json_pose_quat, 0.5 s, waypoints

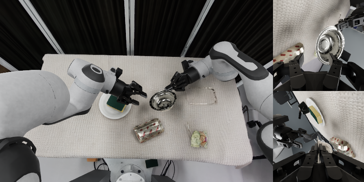R 553 -141 118, -54 81 -24, -34 -46 -82, 3. L 474 -1 145, -16 -85 -51, 38 -53 76, 55. Camera 238 19 849, 36 0 -93, 9 -100 3
{"right": {"position": [0.553, -0.141, 0.118], "rotation": [0.518, -0.786, -0.007, 0.336], "gripper": 0.003}, "left": {"position": [0.474, -0.001, 0.145], "rotation": [0.468, 0.858, 0.133, -0.166], "gripper": 0.055}}

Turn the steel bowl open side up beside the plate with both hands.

{"right": {"position": [0.551, -0.140, 0.118], "rotation": [0.515, -0.789, -0.006, 0.337], "gripper": 0.000}, "left": {"position": [0.466, -0.032, 0.126], "rotation": [0.507, 0.824, 0.164, -0.192]}}
